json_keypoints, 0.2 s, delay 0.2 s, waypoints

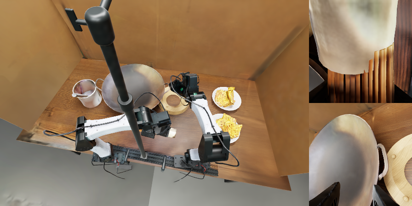R 394 -119 264, 67 49 -56, 3 -77 -64, 34. L 130 -8 225, 32 -5 -95, -93 18 -33, 54. Camera -164 -45 984, 51 3 -86, 6 -100 0
{"right": {"points": [314.0, -177.7, 330.6, 393.5, -98.1, 280.9, 395.0, -139.3, 246.5]}, "left": {"points": [91.4, -1.8, 338.8, 95.5, -1.5, 213.3, 164.5, -14.9, 237.5]}}

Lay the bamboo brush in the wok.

{"right": {"points": [314.1, -177.8, 330.2, 393.5, -97.9, 280.7, 395.0, -139.0, 246.0]}, "left": {"points": [97.9, 1.5, 338.9, 121.4, -2.4, 220.0, 154.0, -8.4, 231.8]}}
